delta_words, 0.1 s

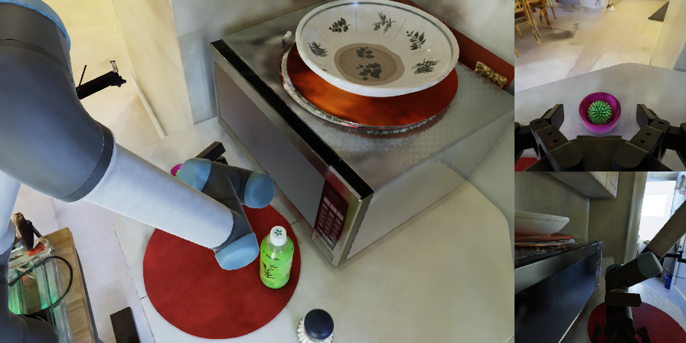R -184 794 614, -66 50 56, 65 1 76, 85. Camera 850, 0 79 61, 100 0 0

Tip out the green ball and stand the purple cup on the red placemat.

R left 14 down 25 away 12 ccw 1 open 1
